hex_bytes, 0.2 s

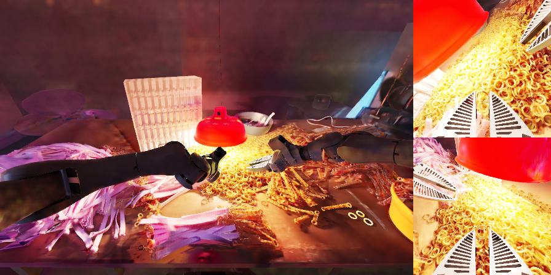R 212 513 612, -61 64 46, 55 -7 83, 28. L 39 514 604, 23 62 75, 70 44 -57, 26. Base. Camera 626, 0 50 86, 100 0 0

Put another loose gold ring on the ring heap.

8868D79A47898CB8B1FFF8E68EE9B7886857735FFF800800800
